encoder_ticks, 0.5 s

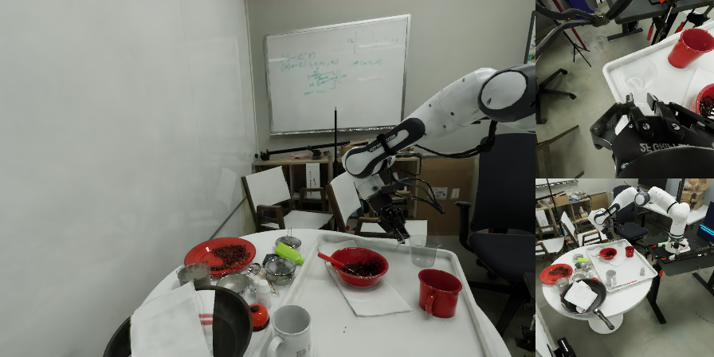R joints -41 64 16 -63 -21 86 -5, 478 -344 82, -59 19 -78, 30 95 0, 32. Camera 394 549 512, 55 -80 -24, -83 -55 -7
1577,2773,2227,1331,1809,3031,1996,32

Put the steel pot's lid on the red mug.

1598,2786,2238,1420,1813,2975,1991,49
